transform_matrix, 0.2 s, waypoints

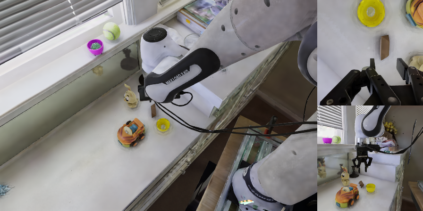R 478 -97 106, 0 -3 -100, 80 60 -2, 44. Camera 234 301 828, 26 -45 -86, -86 -52 1
matrix: -0.596 0.803 0.003 0.478 0.802 0.596 -0.031 -0.097 -0.027 -0.016 -1.000 0.106; gripper: 0.044

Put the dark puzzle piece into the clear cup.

matrix: -0.606 0.795 -0.001 0.489 0.795 0.606 0.008 -0.096 0.007 0.004 -1.000 0.076
